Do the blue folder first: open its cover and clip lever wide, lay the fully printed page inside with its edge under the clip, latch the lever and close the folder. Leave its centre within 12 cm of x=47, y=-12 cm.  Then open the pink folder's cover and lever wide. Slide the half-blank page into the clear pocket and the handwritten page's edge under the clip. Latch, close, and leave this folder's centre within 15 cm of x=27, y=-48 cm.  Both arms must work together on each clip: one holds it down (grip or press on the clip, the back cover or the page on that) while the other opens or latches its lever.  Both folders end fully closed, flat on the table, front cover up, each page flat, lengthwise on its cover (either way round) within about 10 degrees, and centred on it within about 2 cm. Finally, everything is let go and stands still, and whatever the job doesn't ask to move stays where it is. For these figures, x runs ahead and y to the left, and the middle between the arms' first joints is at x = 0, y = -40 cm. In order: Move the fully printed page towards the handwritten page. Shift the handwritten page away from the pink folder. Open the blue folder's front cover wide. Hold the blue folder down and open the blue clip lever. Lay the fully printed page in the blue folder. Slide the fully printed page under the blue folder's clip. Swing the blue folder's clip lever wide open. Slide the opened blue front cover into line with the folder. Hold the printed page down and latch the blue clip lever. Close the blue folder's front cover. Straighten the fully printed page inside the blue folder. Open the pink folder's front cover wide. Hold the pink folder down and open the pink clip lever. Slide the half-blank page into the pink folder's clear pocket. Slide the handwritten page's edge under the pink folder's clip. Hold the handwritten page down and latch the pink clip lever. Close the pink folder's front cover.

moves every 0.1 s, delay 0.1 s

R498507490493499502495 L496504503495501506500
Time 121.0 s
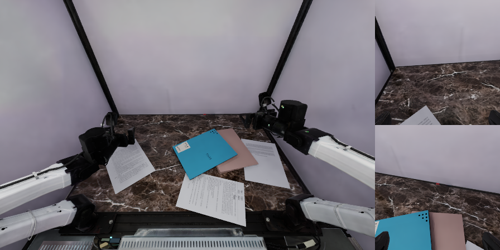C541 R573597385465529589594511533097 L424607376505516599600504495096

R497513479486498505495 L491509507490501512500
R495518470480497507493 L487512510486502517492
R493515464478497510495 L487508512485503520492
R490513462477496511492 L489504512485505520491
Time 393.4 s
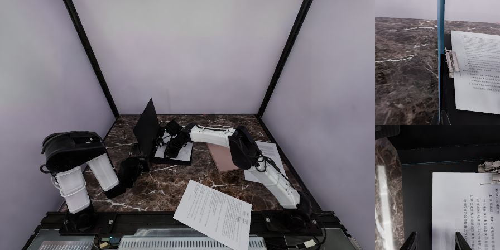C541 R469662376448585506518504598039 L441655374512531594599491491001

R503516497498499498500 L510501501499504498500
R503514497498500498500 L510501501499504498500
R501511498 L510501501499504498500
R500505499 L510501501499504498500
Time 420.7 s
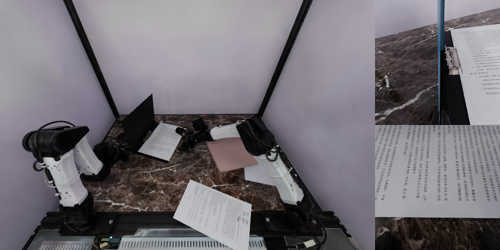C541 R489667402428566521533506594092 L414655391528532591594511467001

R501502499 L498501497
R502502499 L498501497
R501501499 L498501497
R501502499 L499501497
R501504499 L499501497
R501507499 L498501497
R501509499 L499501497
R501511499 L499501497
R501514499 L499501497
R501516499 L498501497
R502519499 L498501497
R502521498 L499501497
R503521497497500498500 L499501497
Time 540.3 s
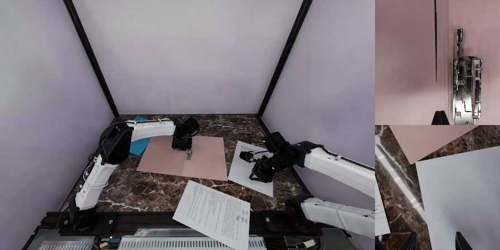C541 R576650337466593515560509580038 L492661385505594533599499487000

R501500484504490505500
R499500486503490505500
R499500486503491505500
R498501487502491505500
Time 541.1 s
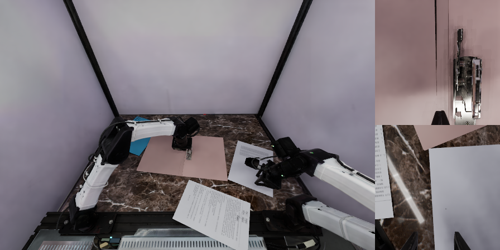C541 R579650331463592516550505586037 L492661385505594533599499487000

R494502496500496504500
R494501497500497505500
R494501497501497505500
R495501497501497504500
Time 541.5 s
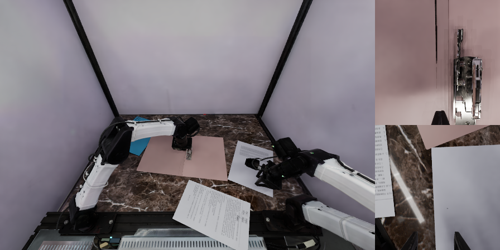C541 R578650330462591515549506587037 L492661385505594533599499487000

R496500499501498503500
R497498502
R498499502
R499499503
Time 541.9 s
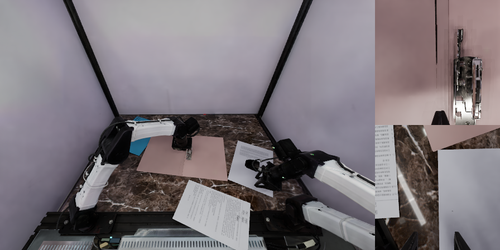C541 R577650329459590514547507588037 L492661385505594533599499487000

R500499503
hold
hold
hold
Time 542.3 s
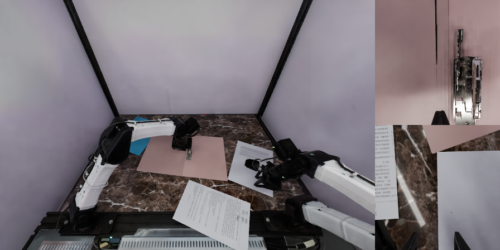C541 R577650330459590515547507588037 L492661385505594533599499487000

hold
R505512500500499500500
R508521500
R510528499500497500500
R507525498501495500500
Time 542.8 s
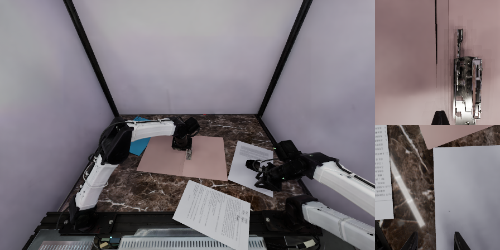C541 R579654330459590515548507587037 L492661385505594533599499487000

R502515501502494500500
R499511502502495501500
R498510502502496501500
R499512500
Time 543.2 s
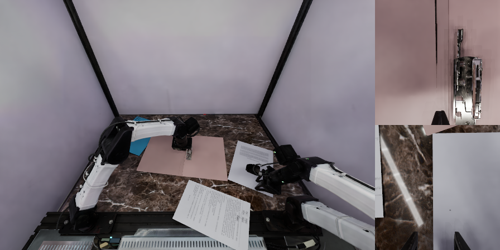C541 R580659330459590515545506589037 L492661385505594533599499487000

R499512499
R499510500
R499510500
R499510500
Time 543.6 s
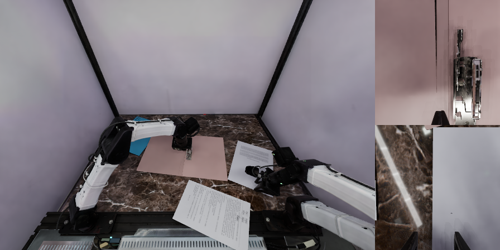C541 R580662330459590515544506589037 L492661385505594533599499487000

R499509499
R499505499
R499503499
hold
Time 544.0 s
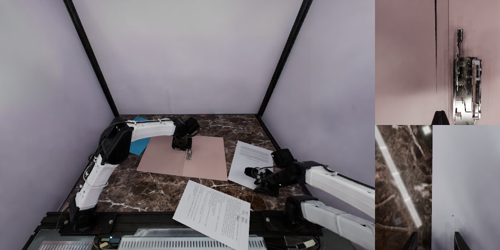C541 R581665330459590514544506589037 L492661385505594533599499487000

R499502498
R499502497
R499502497
R499501497
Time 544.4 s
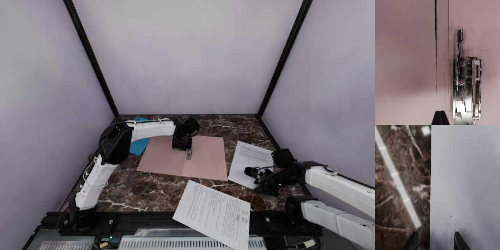C541 R580665330459590515544505590037 L492661385505594533599499487000

hold
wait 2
R500503499
R500506499
R500508499
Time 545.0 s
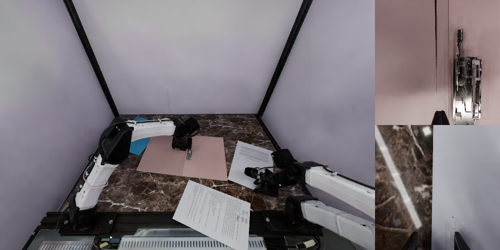C541 R580665329458590514544506590037 L492661385505594533599499487000

R500509501
R500508503
R500507504
R500500500500500500500
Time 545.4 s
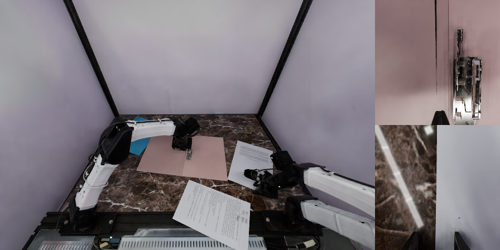C541 R580667329458590513544508590037 L492661385505594533599499487000

R500500500
R501499499
hold
R501499499500500500463
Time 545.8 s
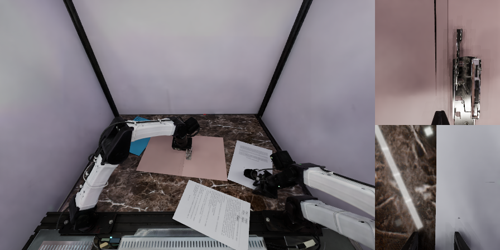C541 R580667329457589513543507590037 L492661385505594533599499487000

R501500499499500500463
R501500497498500499481
R501501496498500499493
R501500498499500499493
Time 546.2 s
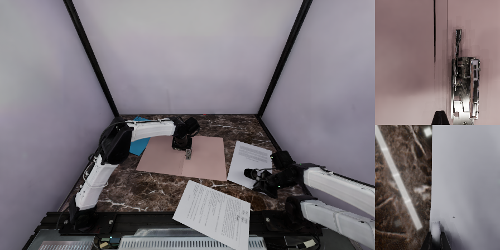C541 R580667329457589514543507590008 L492661385505594533599499487000

R501500498499501499493
R501500498
hold
hold
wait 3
